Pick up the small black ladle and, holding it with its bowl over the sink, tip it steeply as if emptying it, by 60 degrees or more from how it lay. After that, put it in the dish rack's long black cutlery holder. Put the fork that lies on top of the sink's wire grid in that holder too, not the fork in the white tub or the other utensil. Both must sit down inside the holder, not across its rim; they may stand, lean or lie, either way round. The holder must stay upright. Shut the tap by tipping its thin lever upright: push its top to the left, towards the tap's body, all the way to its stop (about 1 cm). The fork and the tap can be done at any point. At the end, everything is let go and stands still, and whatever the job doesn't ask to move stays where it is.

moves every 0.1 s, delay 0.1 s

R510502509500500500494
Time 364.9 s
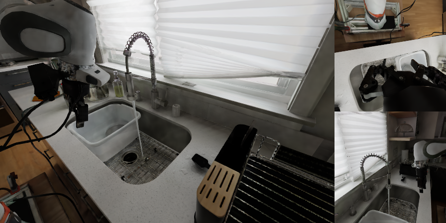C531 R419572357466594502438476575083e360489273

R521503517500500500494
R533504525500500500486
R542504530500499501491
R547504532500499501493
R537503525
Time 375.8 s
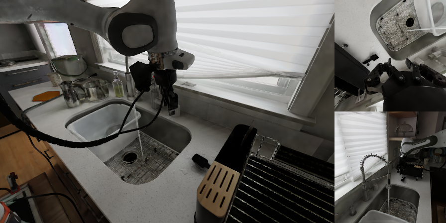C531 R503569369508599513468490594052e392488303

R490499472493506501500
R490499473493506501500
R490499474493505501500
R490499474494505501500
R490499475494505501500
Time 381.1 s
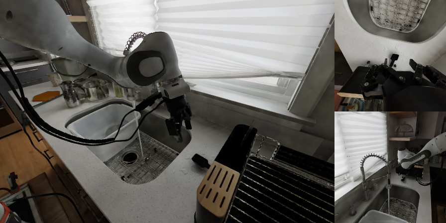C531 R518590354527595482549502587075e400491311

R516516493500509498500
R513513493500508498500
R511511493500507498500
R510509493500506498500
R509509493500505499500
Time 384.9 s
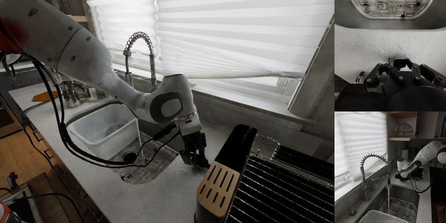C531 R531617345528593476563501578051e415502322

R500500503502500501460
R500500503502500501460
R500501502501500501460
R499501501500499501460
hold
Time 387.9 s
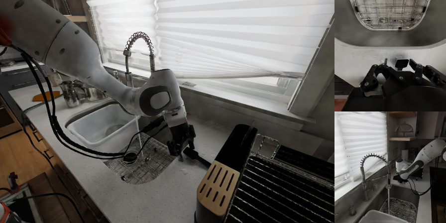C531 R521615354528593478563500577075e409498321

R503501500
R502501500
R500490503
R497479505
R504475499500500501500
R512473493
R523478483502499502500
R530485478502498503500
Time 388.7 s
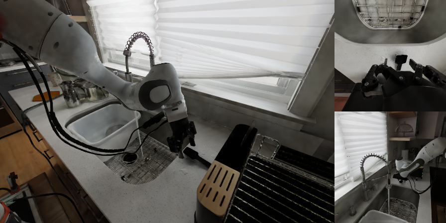C531 R522610353528593477564500577075e408497320

R532491477503498504477
R531494480503498504477
R529498486503498503480
R522501494502498503489
R519503498502498503500
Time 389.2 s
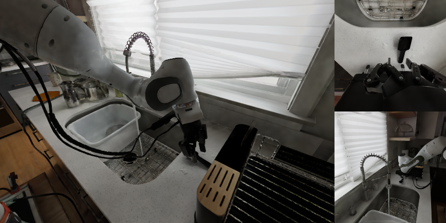C531 R530605344526594478564500577053e410498318

R517503499502498503500
R517502499502498503500
R517502498502498502500
R516501498503498502500
R515502498503498502500
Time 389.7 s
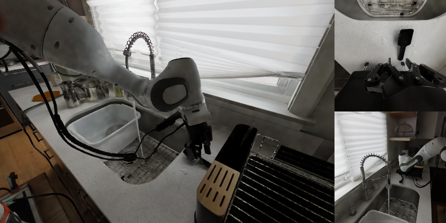C531 R534604341526594478564501577052e413499318

R515502498503498503500
R514502499502498502500
R512502502502498502500
R510503504502498502500
R508504505502498502500
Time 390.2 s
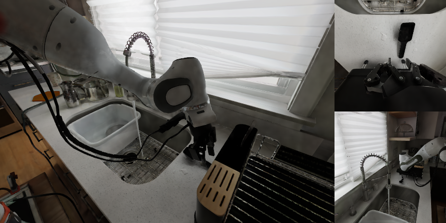C531 R537604339525594478564501577052e414500318

R507504505503498502500
R507504505503498502500
R507503505503498502500
R507503504
R505502503
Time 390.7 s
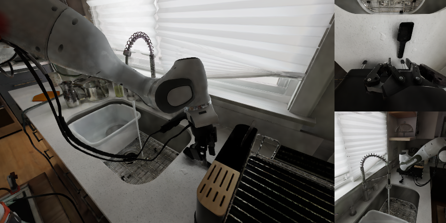C531 R538604340525595480564500577052e415501318

R502502502
hold
hold
R498499500
R498499500
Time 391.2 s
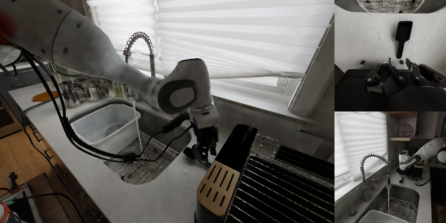C531 R539605340524595481563500578052e416502319

R498499500
R498499500
R499499499
R499499499
R499499499
R499499500
R499499500
R498499500
R499499500
R499499500
R499499500
R499499500
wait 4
R502501506500498500500
R506501512500496500500
R508508510500496500500
R511516506499496500500
R513524500
R516530497
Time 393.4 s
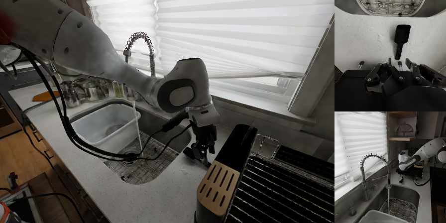C531 R538606342524595481561500579052e417502319

R519530497
R519529498
R518523499
R517519501
R516514502
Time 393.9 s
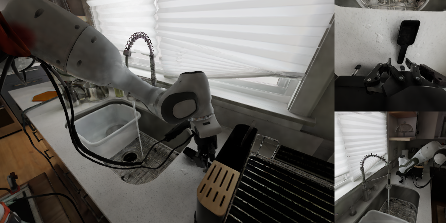C531 R540615340523595480561502579052e420505321

R515511503
R514508503501498498460
R513506503501498498460
R512505503501498498460
R512505503501498498460
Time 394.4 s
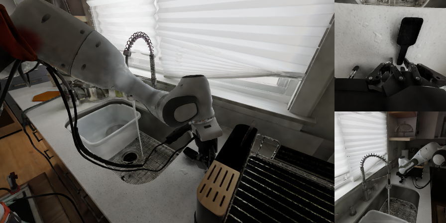C531 R541617340523595480561502579036e422506322

R512505503501498498468
R510505502500499499476
R507505501500499499476
R504505501500500500476
R501505500
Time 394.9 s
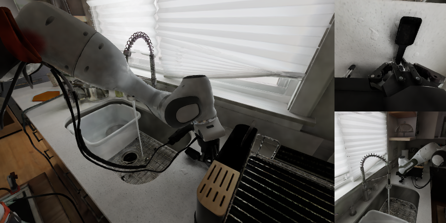C531 R544617341525595482560500580024e423507322

R499505500
R498505499
R497505499
R491496500501499502490
R484486501502497503490
R470476500504495504490
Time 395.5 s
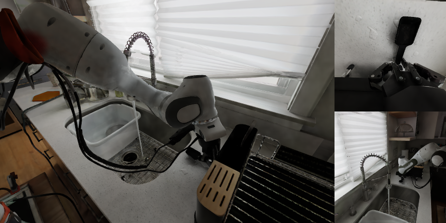C531 R544617341525595482559500580023e422507322

R455466499505495505490
R437454496505494505490
R443459494504496504490
R432455492503496504490
R432460492502496503490
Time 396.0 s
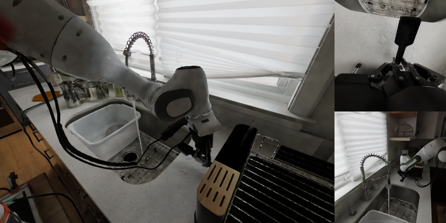C531 R535609342523597488555497584023e415500317

R430463492500496502490
R431464491499496501490
R443472491
R444472491498500500490
R447474491497501499490
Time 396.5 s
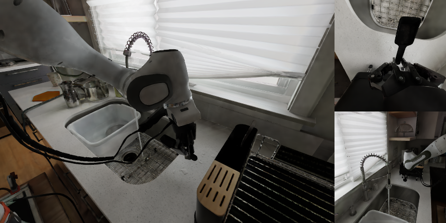C531 R519599341522597491550497587023e401491308

R449475491496502498490
R452476492496502498490
R458480492497502498490
R458477494496502497490
R456474495495502496490
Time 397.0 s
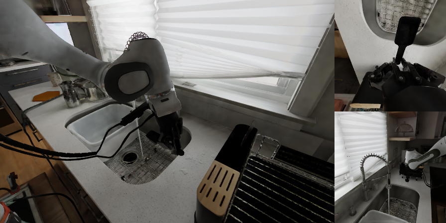C531 R508592341524597489549498587023e391487301

R462478495496502496490
R470483494497502497490
R479489491498503498490
R484493489498503499490
R487495490498503499490
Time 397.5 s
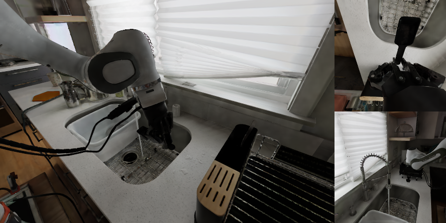C531 R501588343526596487548499588023e384486296

R488495490498503499490
R489495493
R491495495
R495497497
R498499498
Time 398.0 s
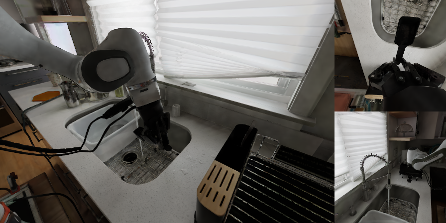C531 R498587340526595485550500586023e382486294

hold
R502501501
R503501502
R503501502
R503501501
R503501501
R503501501
R503501501
R503501501
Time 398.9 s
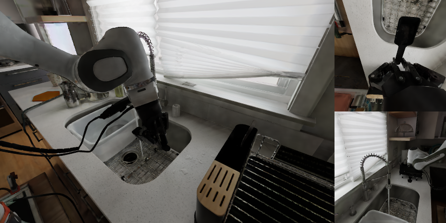C531 R497586340526595485551500586023e381486293

R503500501
R503499501
R503499501
R502499501
hold
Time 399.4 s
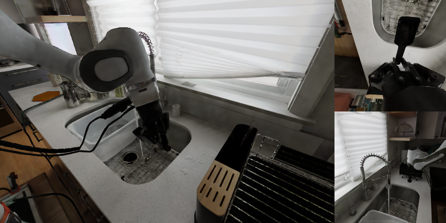C531 R497586340526595484551500586023e382486294

hold
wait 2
R500496500497500496490
R500492499495500492490
R499486500491500486490
R496481501489500482490
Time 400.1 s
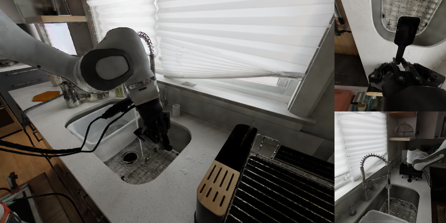C531 R499585340530593481551501586023e381486294

R492479501488500479490
R489478499487501478490
R486478496487501478490
R485477495486501478490
R484478495486501478490
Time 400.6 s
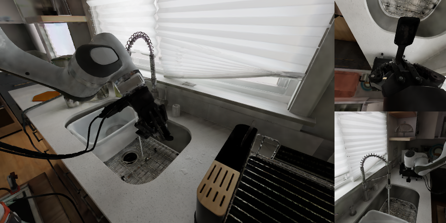C531 R499578342553578467551502586023e377485294

R484478496486501478490
R483479497486501478490
R483480497486501478490
R483481498486501478490
R483482499486501478490
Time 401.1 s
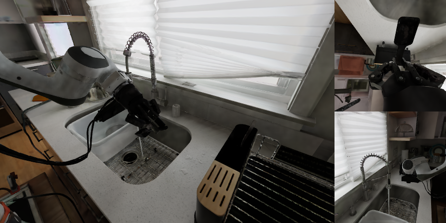C531 R495570344571553454553503585023e373485296

R483484500485501477490
R483486502485500478490
R483489505485500478490
R483491507485500478490
R482493508485500478490
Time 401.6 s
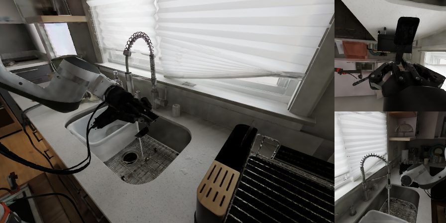C531 R490563345581522445555503583023e374486300

R482494510485500478490
R482496510484499479490
R482497511484499479490
R485500510486499482490
R487501509489499485490
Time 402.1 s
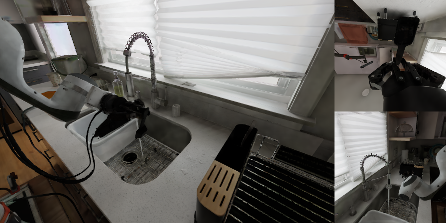C531 R483559349582489443557503582023e381487310

R498496503493500491490
R508488497496501496490
R524476488
R537467480
R543466474499502502490
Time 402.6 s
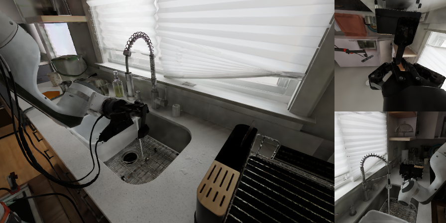C531 R484557349580476445557501582023e386489315

R543468473499502503490
R540470474498502504490
R529478482498501504490
R529481482498500505490
R531481482498500505490
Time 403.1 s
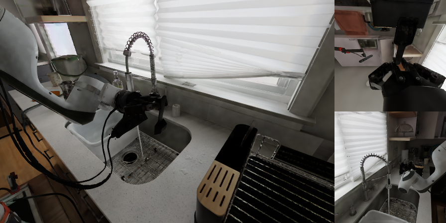C531 R499546341577475441560499580023e386488310

R535479479497500504490
R529482482497500504490
R531484481497500504490
R532484481498500504490
R537482478498500504490
